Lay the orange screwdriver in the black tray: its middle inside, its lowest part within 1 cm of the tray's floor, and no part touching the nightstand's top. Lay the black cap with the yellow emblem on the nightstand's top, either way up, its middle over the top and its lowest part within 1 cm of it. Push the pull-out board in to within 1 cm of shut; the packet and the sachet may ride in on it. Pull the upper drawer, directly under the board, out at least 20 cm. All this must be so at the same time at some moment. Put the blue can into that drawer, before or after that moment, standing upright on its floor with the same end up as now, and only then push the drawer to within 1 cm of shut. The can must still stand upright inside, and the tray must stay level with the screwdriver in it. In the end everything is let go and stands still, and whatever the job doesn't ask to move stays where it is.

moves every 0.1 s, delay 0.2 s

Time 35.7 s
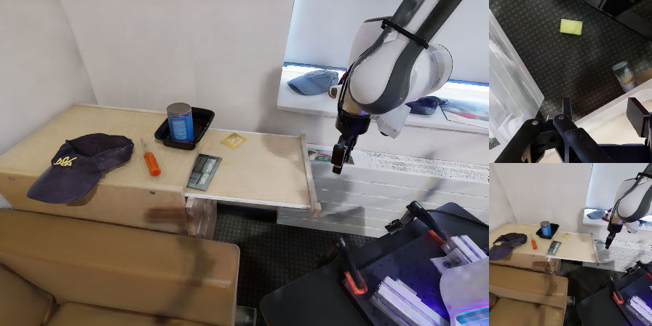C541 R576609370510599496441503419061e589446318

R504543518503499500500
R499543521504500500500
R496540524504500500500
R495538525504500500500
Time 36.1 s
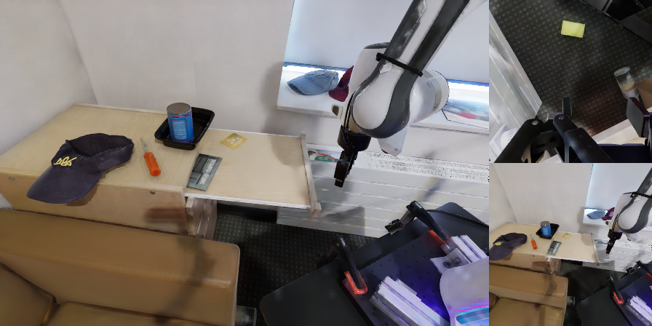C541 R578620368510599495443502418061e586453327

R495536524504500500500
R496528523504501500500
R495524523505501500500
R494521522505502500500
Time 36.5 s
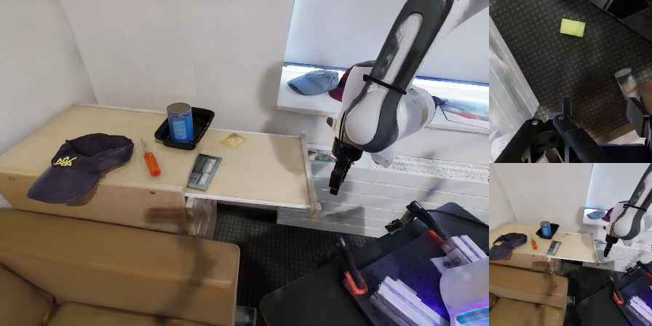C541 R577627369510599495444502417061e583458333

R494519522505502500500
R495518521504502499500
R495518521504502499500
R496517521505502500500
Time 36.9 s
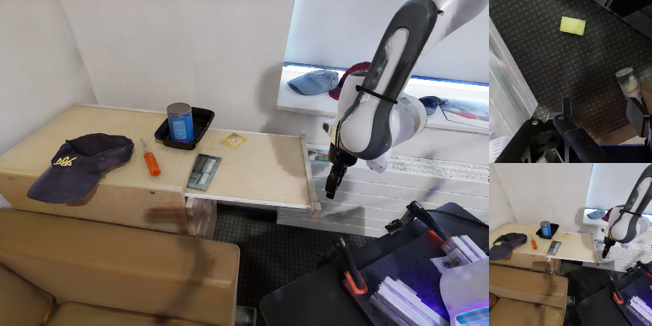C541 R575632370510599495444502417061e581462336

R496517521505502500500
R497515520505502500500
R498513520504502500500
R499510520504502500500
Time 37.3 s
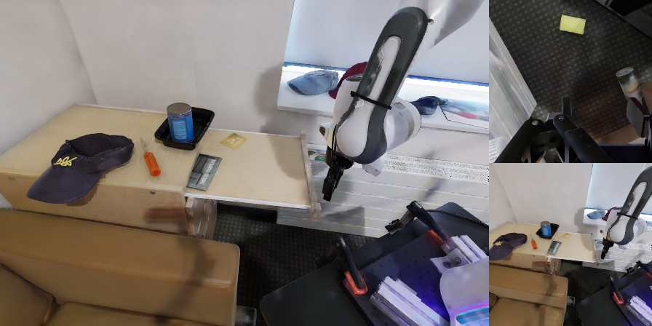C541 R574635370510599495445502417061e579465338

R499508520505503500500
R499507520505503500500
R499507519505503500500
R500507516503502500500
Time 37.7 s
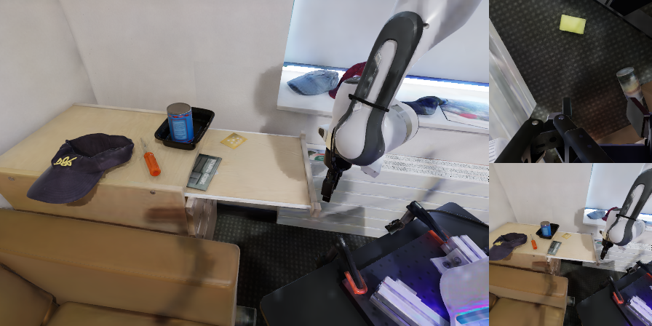C541 R574636371510599496444502417061e579467339

R500506510
R500504506
R500501502
hold
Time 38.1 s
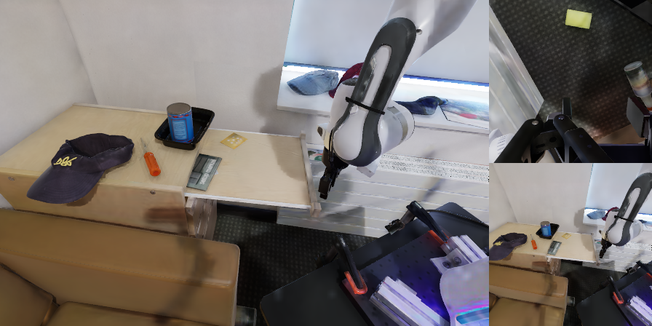C541 R574637375510599499443505418061e578468340

R500498499
R500497499
R500497499
R500497499
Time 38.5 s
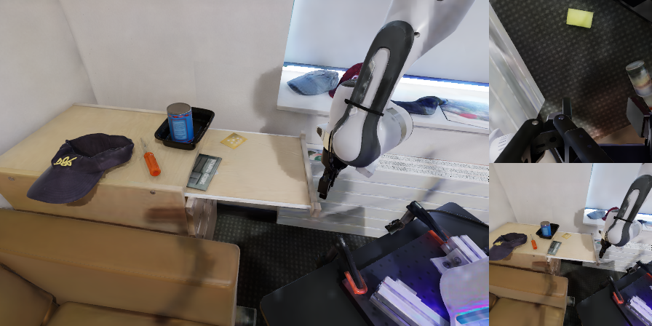C541 R574638375510599499443505418061e578469341

R500497499
R500497499
R500497499
R500497499
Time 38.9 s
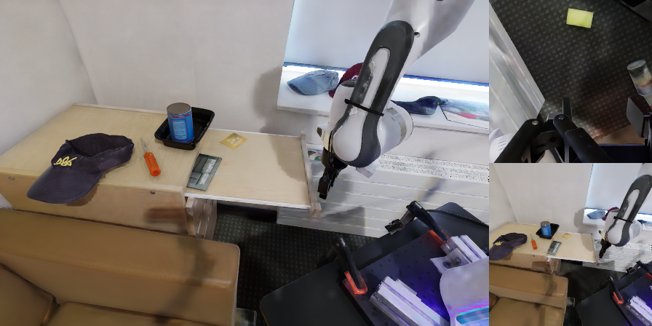C541 R574638375510599499443505418061e578469341

R500498499
R501498498
R501498498
R501499497
R501499497
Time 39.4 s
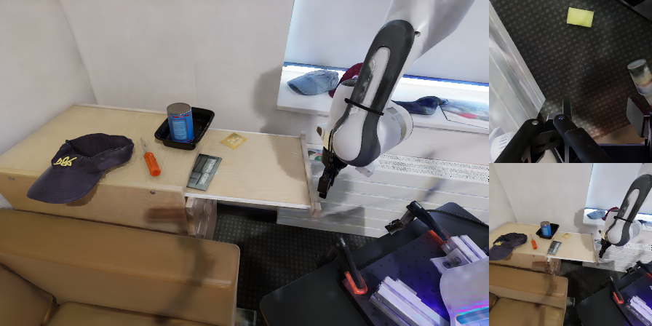C541 R574637376510600499443505418061e578469341

R501499497
R501499498
hold
hold
hold
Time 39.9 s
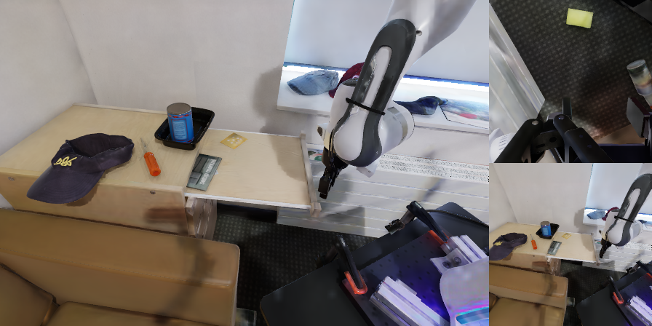C541 R574637375510600499443505418061e578469340

hold
R494501500500499500529
R489501501500499500529
R484501501500499500527
R481501502500500499516
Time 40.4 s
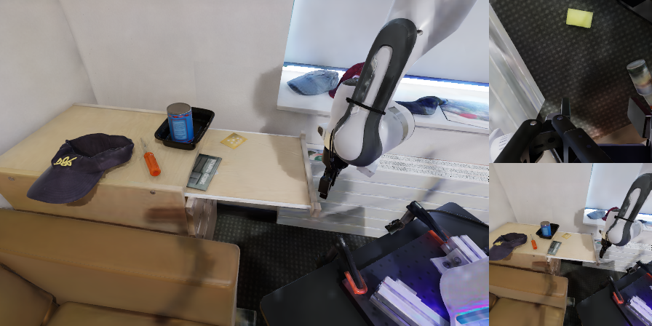C541 R574637375510600499443505418068e578468340

R470501502502500501507
R458502502503501502500
R462503502503501503500
R454503502504502504500
